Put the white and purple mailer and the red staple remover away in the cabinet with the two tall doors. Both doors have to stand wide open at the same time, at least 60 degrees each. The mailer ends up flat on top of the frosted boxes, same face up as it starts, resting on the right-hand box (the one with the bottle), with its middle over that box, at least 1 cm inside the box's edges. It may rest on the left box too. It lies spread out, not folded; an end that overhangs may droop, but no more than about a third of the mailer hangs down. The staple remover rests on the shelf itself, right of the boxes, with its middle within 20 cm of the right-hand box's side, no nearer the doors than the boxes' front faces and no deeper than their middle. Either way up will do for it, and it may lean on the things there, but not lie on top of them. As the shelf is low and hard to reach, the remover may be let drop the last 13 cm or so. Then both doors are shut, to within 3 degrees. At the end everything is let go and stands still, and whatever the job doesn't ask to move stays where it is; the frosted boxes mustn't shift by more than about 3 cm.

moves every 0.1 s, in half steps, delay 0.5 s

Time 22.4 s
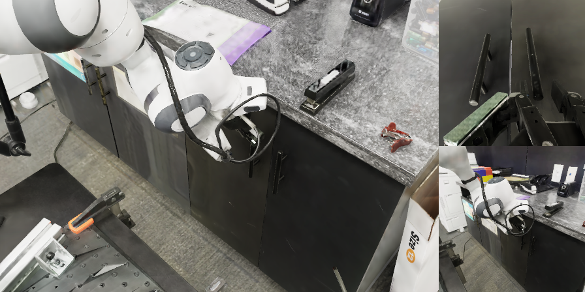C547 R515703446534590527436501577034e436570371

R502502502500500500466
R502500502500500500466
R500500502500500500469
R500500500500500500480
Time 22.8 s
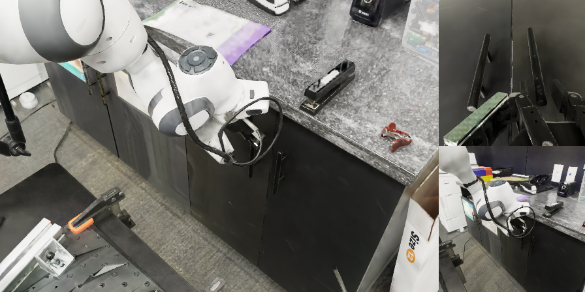C547 R516705447534590527436501577034e437573372

R500500500500500500487
R500500500500500500487
R500500500500500500487
hold
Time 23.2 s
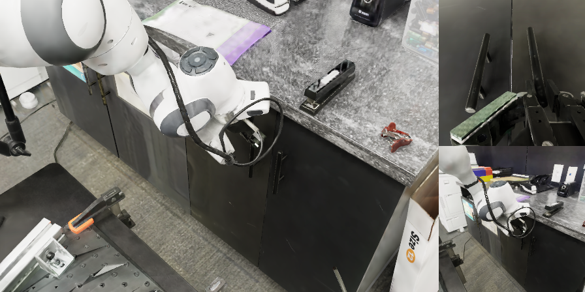C547 R517706447534590528436501577016e437574372

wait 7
R475500482498506502490
R453500464498514502490
R430500450496518504490
R424500452496516504490
R435500463496514506490
R436500471498514504490
R430500472498516504490
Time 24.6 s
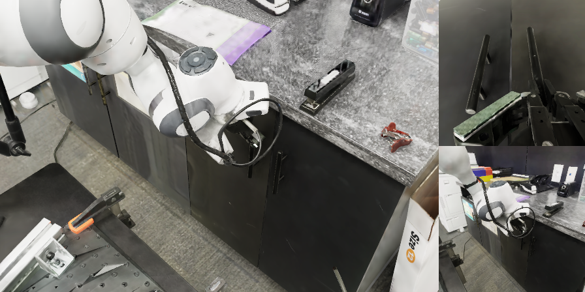C547 R514706445535590526440500580013e434572372

R420500470498516506490
R441500479498510504490
R445500488498510504490
R445500490498514504490
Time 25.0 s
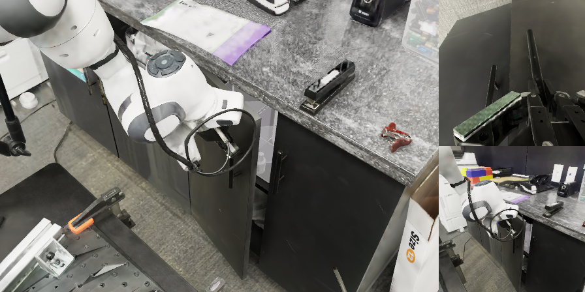C547 R501706437535591520450500587013e424567374

R427500488498518504490
R442500491498512504490
R444500498498510504490
R444500502500514504490
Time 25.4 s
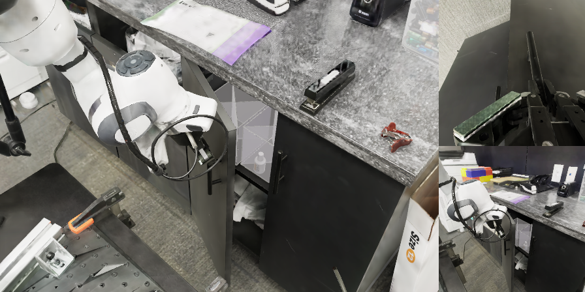C547 R490706433535592516458500591013e413564374

R426500502500518504490
R440500503500510502490
R443500510500510504490
R449500512500514506490
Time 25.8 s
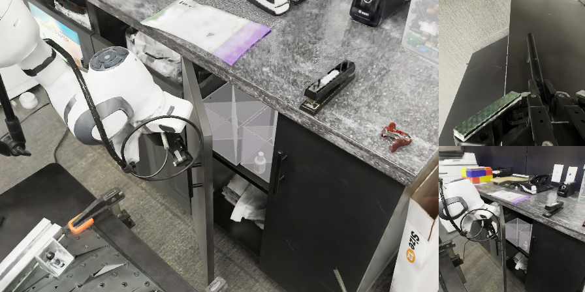C547 R477706430534593511468501595013e398564373

R430500517498518506490
R443500516500510502490
R448500520500508502490
R460500519500512502490
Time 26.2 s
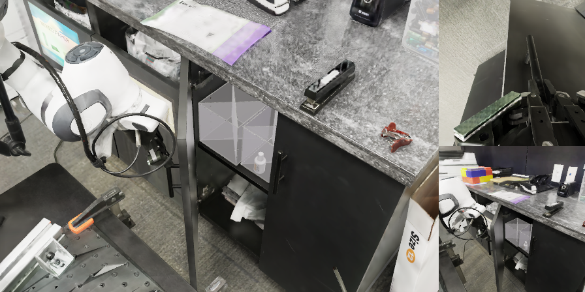C547 R466706431533594507477501597013e388564371

R454500522500514504490
R456498523502508502490
R468498520502506502490
R481500515
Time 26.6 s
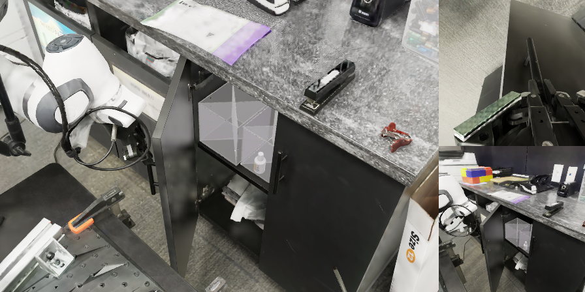C547 R453706433531595503487501599013e379566368

R483500515500504500490
R485498515500504500490
R485498515
R487500513500502502490
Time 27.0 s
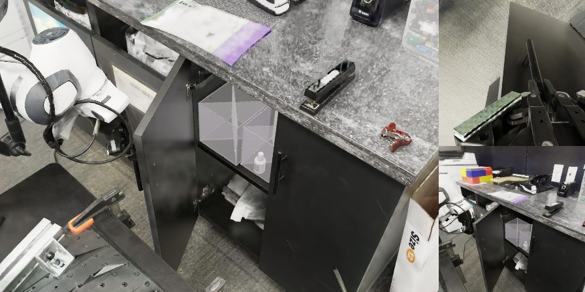C547 R446706436529596501495501600013e374567366

R487500513
R487498513502502500490
R491498511
R495498508502500500517
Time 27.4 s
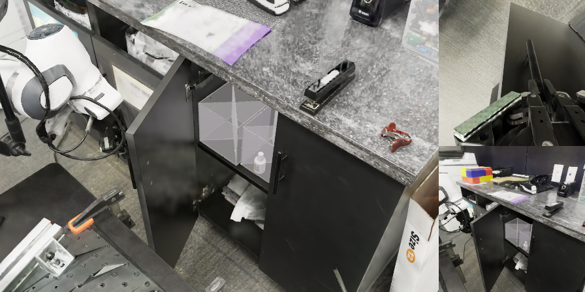C547 R442706437529596499498501600013e373568366

R500498506500500500517
R500498506500500500517
R500502500500500500508
hold
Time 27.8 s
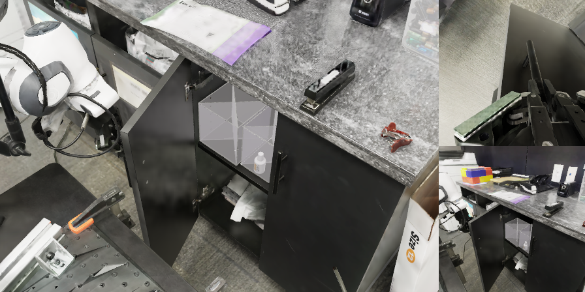C547 R440706439528596499501501600013e372568365

hold
hold
hold
hold
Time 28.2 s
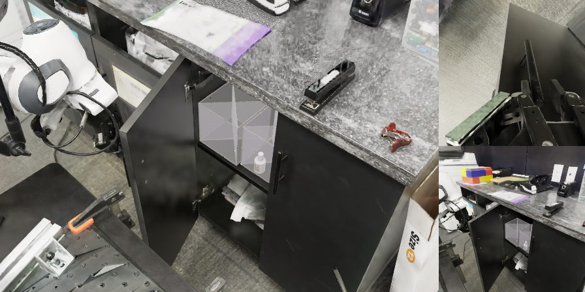C547 R440706440528596499501501600030e372568365

hold
hold
hold
hold
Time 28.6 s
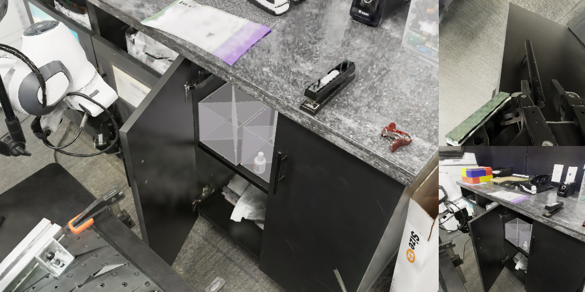C547 R440706439528596499501501600030e372568365

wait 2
R488454501500498502500
R476406500500496502500
R478372498498484504500
R489378491496472506500
R515392493498466506500
R524392496500464506500
R543426493500472504500
R561464491500482500500
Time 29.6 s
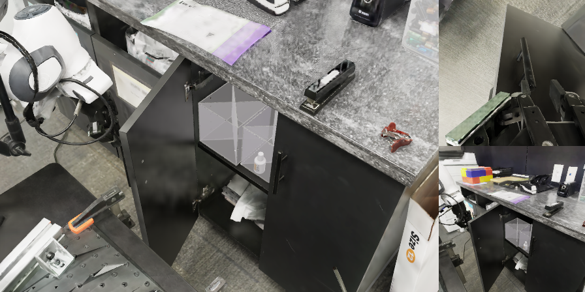C547 R437694440527596501497500600030e371559362

R577490492500484496500
R544492499500490498500
R540492499502492498500
R552498498500490496500
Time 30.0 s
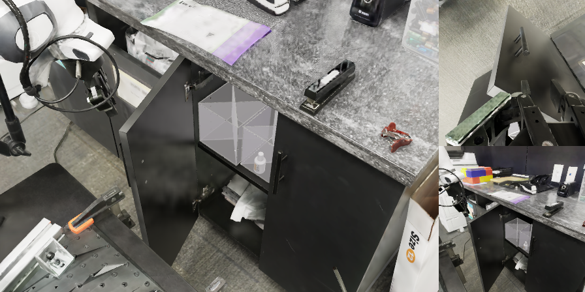C547 R439671440521597506473500596030e374540356

R577504492502488496500
R554502496500492500500
R546498502502492498500
R550500502502490496500
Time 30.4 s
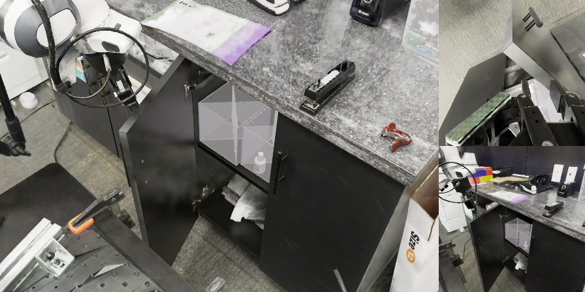C547 R450667438522597508464500593030e382535357

R575502496502490496500
R558502497500494500500
R548500504502492500505
R548504502502488496505
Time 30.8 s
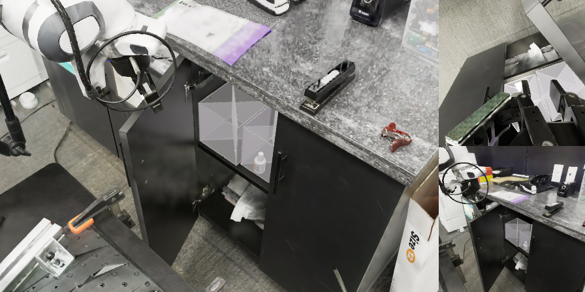C547 R463667437523597511456500590030e390534359

R575508494502488494500
R556506496502494498500
R546512504504492500500
R548520502504488496500
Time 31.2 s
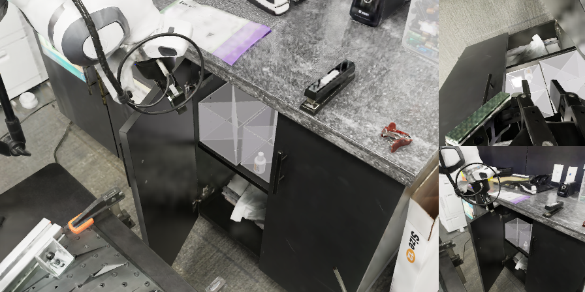C547 R475667436524596513452501588031e397534361

R575524494504488494500
R556518498502492498500
R542524503502492498500
R542532503504490496500
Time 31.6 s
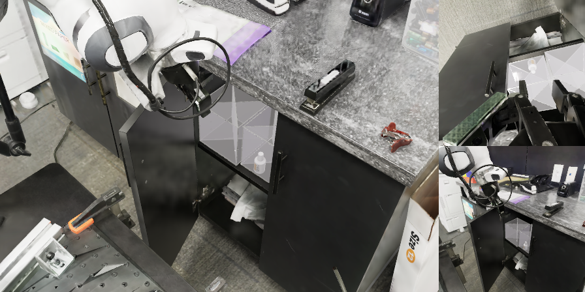C547 R486668435525595516445500583035e407535363

R565546493504488494500
R552530496504492498500
R542528503504492498500
R538536503504490496500
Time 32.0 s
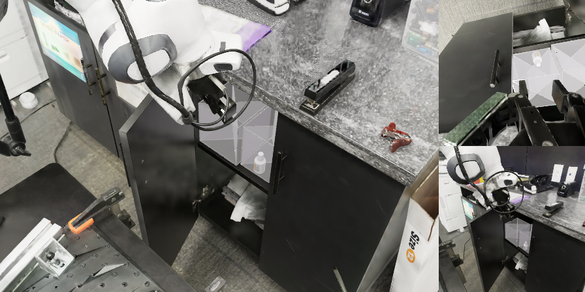C547 R498672434526594520439500579035e418538364

R557552494506490494500
R551536494504492496500
R542528503506492496500
R538536505504490496500
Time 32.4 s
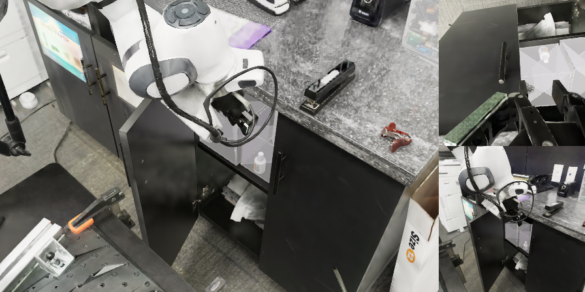C547 R508678432527593523434500575035e429542365

R556554496504490494500
R551538494504492498500
R531530511504494498500
R517532517
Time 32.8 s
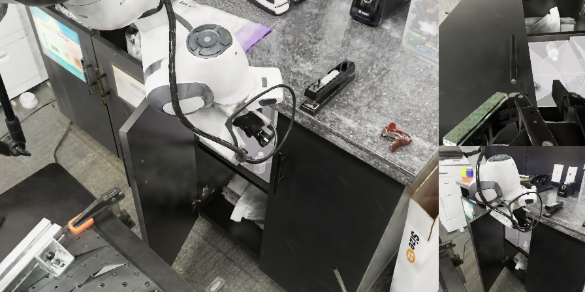C547 R517686431528592528429500571035e442548363

R523544514500498498500
R522532506
R517518509
R509518511
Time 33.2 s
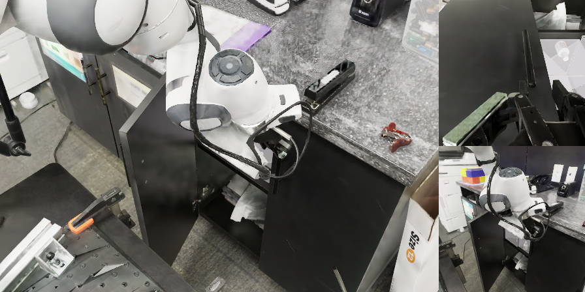C547 R526693430528590532425500566035e454557360

R507524511
R507522507
R507514509
R509514507
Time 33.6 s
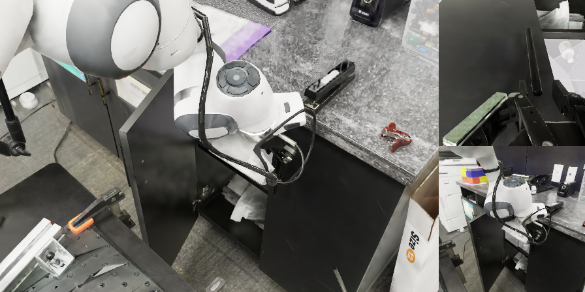C547 R529700432529590533424501565035e456564361

R507516507
R507516507
R504510506500500500465
R504504502500500500465
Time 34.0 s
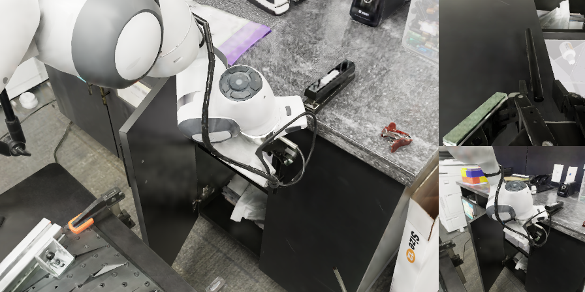C547 R530703433529590533424501565035e456567362

R504502500500500500468
R504502500500500500479
R502502502502500500487
R502502502502500500487
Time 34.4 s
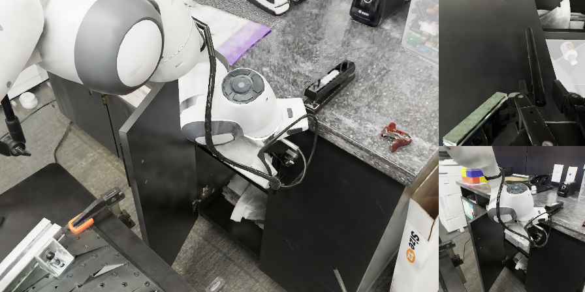C547 R530705434529590533424501565034e456570362

R502502502500500500487
hold
hold
hold
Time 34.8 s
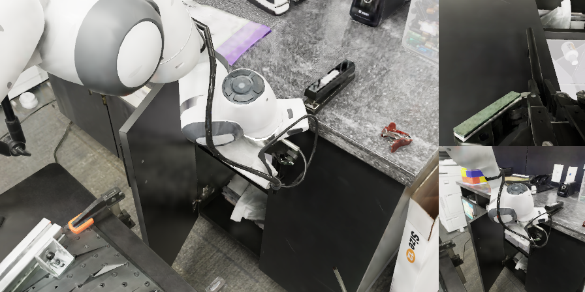C547 R531706434529590533424501565013e456570362

hold
hold
hold
hold
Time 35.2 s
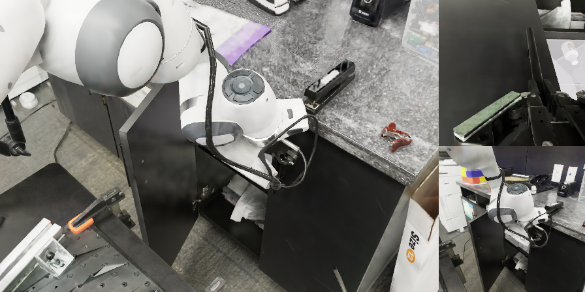C547 R531706434529590533424501565013e456570362

hold
R486502477500492502490
R470502451498486504490
R458502426494482506490
R458502420492484505490
R469502433494488504490
R475502432496486504490
R476502426494484504490
R477502416494484504490
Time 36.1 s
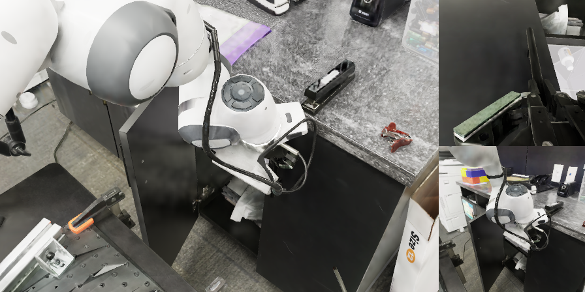C547 R526706427524591534418500558013e462566356

R484502443494492502490
R490502445496490502490
R493502439494486502490
R491502417494482504490
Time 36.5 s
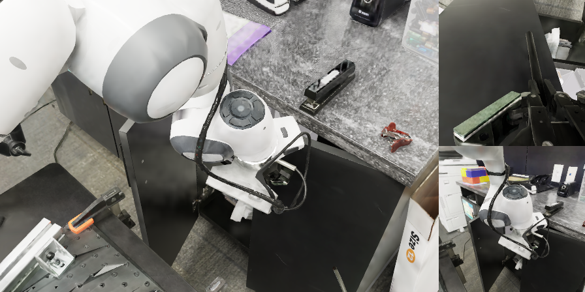C547 R521706415519592533412500548013e470560347

R493502437496490504490
R501502442494492502490
R503502440494488500490
R504502418492484501490
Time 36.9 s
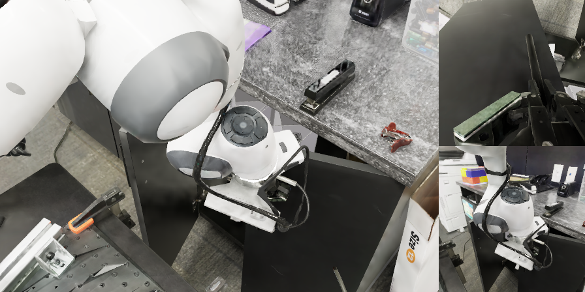C547 R518706404515594532408501540013e476556338

R505502436494490504490
R511502441494490502490
R515502443494486500490
R520502421492484499490
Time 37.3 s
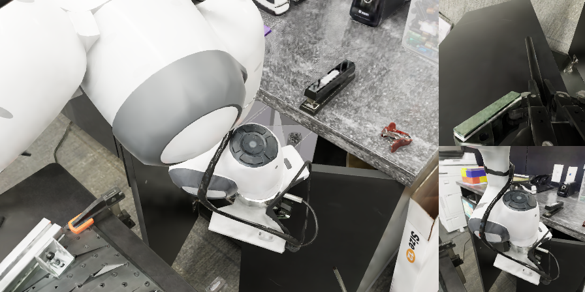C547 R517706394511595530406500533013e479553331

R517502437494492502490
R520502447494492502490
R519502459496488500490
R524502448494488500490
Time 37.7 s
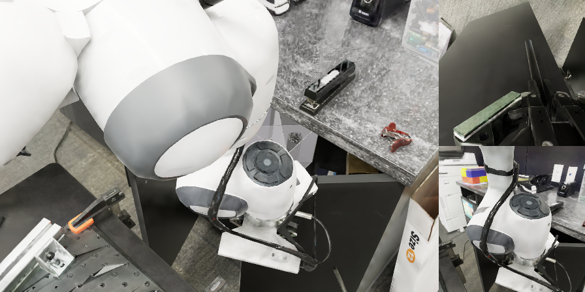C547 R518706381507596528402501522013e481549325

R522502452496492500490
R519502463496494500490
R514502477498496500490
R514502477496496500490
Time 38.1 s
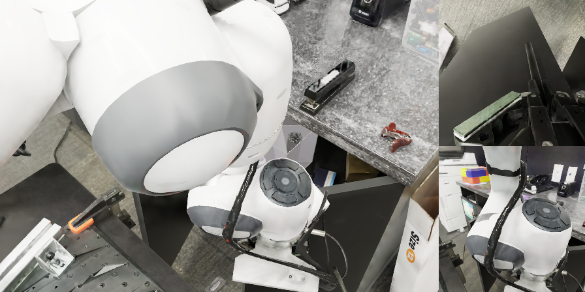C547 R521706370503597525401500513013e482547320

R514502479
R514502481498498500490
R513502483498498500490
R514502481498496500490
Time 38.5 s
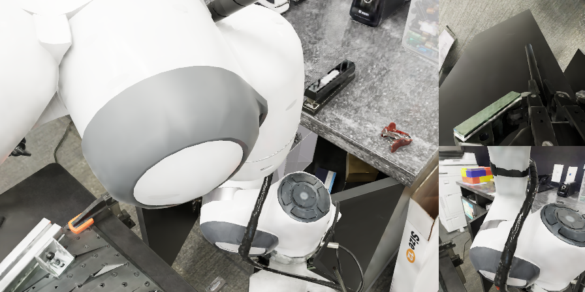C547 R524706363502597523400500508013e482546317

R514502481
R509502489498500500517
R507502493498500500517
R504502496498500500517
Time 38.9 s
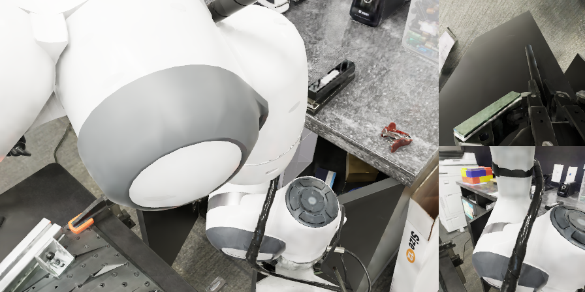C547 R526706360501598522400500505013e482545317

R498502496498500500508
R496502496
R498502496
R496502498
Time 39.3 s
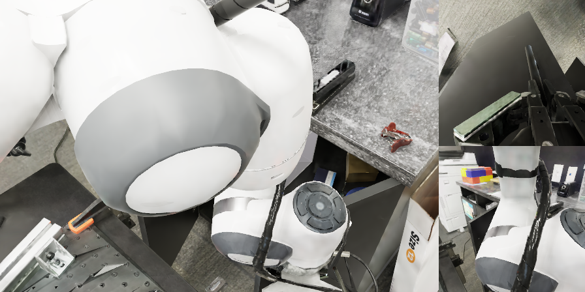C547 R528706358501598521400501504022e482545316

hold
hold
hold
hold
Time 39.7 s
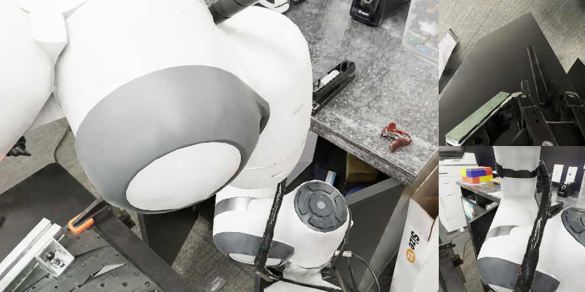C547 R528706358501598521400501503030e482545316

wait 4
R501454490500504500500
R499406482500506502500
R497384484496520504500
R494402494492532505500
R494430502488536503506
R494432502490534503506
R500424496492536503507
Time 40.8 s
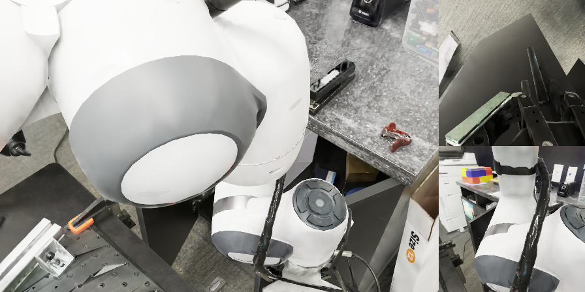C547 R528701356502598520400501505030e480542317

R504424498492536503500
R513434519494536500506
R522440532496536498500
R535458539500530494508
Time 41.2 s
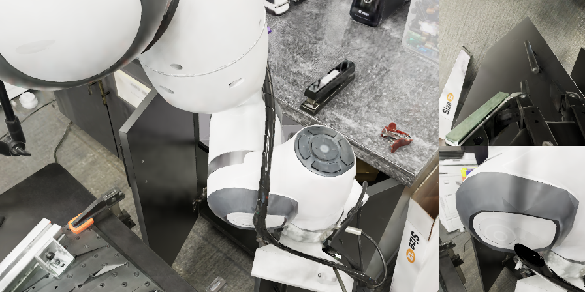C547 R528682356504599514404500528034e466525321

R543472546505526492505
R539482545507522491500
R540486547507520491504
R542484551507520491505
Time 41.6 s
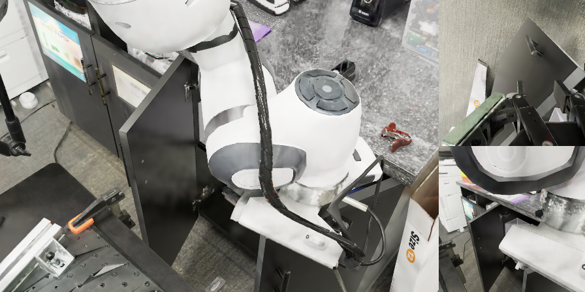C547 R531666359508599509417502556043e454517326

R548484556507522491500
R546486552507522491505
R546486552507522491505
R546484554507520491500
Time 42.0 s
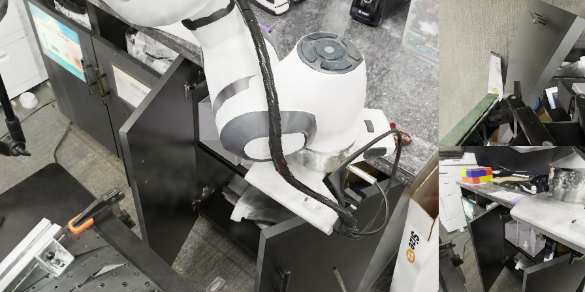C547 R538661367515598511427504568048e452518330

R548486554507520489505
R548486554507522489505
R546486552507522489500
R546484554507522491505
